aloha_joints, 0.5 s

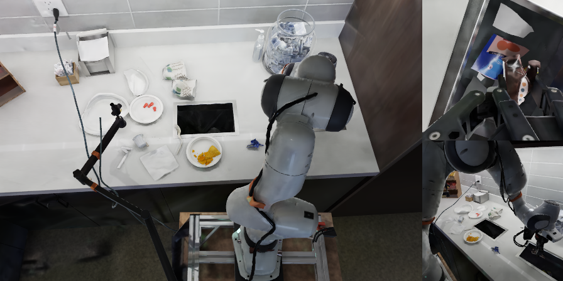R joints -12 26 -11 -121 8 147 35, 528 -231 40, -2 -1 -100, 90 44 -2, 34. Camera -231 168 1257, 45 0 -89, 1 -100 0
[-0.217, 0.457, -0.184, -2.114, 0.144, 2.572, 0.610, 0.39]

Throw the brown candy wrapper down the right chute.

[-0.245, 0.467, -0.159, -2.096, 0.152, 2.573, 0.606, 0.94]
